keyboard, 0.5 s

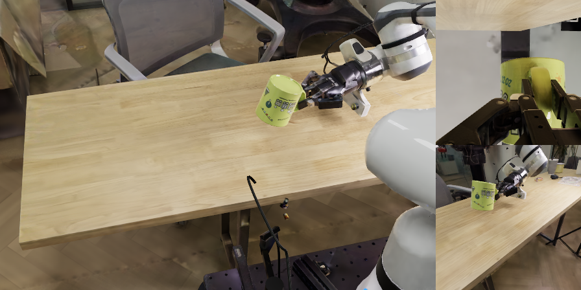R 200 814 968, -88 18 -43, 44 0 -90, 18. Camera 920, 0 71 71, 100 0 0

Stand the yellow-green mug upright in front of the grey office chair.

> r1 x18
